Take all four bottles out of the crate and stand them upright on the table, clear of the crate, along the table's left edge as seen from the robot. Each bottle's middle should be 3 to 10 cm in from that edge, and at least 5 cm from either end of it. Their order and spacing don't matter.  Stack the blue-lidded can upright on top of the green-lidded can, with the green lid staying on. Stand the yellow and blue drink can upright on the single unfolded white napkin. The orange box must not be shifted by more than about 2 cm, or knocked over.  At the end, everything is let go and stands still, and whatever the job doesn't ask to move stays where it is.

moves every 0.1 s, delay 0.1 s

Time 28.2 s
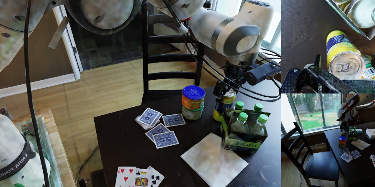C541 R577630386499600500415499447087e479517338

R504503502
R504503502
R504503502500499499460
R504503502500499499460
R504502502500499499460
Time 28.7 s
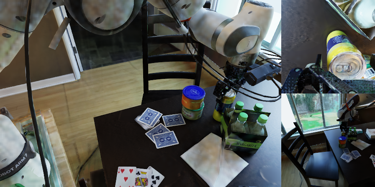C541 R577631386499600500415499447079e479517338

R503502502500499499460
R503501502500499500460
R501501501500499500460
R501501501500500500460
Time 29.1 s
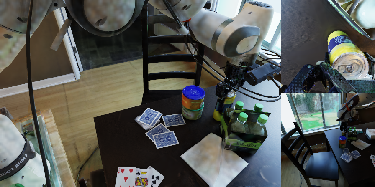C541 R578631386499600500416499446059e480517338

R500501500500500500460
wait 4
R497495498500500501490
R494489497499501503490
R495478496500501502490
R496468495
R498460495501500500490
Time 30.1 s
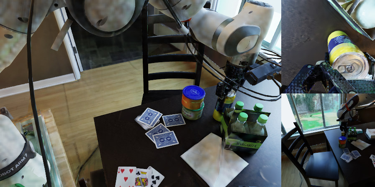C541 R578631386499600499416498446059e480517338

R497454493
R494461494
R492470494
R490479495
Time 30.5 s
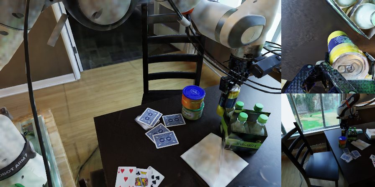C541 R580623386501600499416500446059e478515338

R490484495
R490486495
R490485495
R491486495
